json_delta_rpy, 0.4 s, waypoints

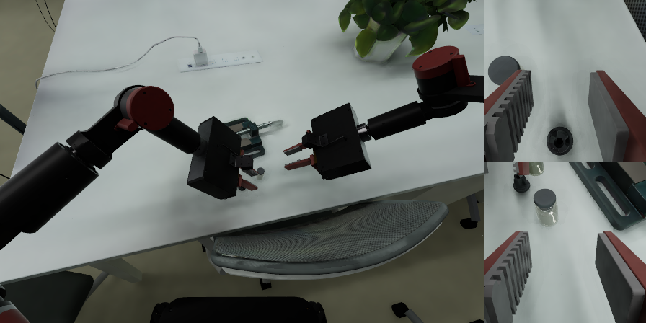R 533 -113 70, 3 74 -67, 100 -4 0, 34. L 485 -21 53, -4 -65 -76, -100 7 -1, 29. Camera 249 14 533, 51 -2 -86, 0 -100 2

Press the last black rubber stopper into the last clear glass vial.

{"right": {"position": {"x": 2.5, "y": -1.0, "z": 1.1}, "rotation": {"roll": 0.0, "pitch": -0.1, "yaw": 0.0}}, "left": {"position": {"x": 5.4, "y": 23.5, "z": -11.7}, "rotation": {"roll": 11.0, "pitch": -0.3, "yaw": -3.1}, "grip": 0.43}}
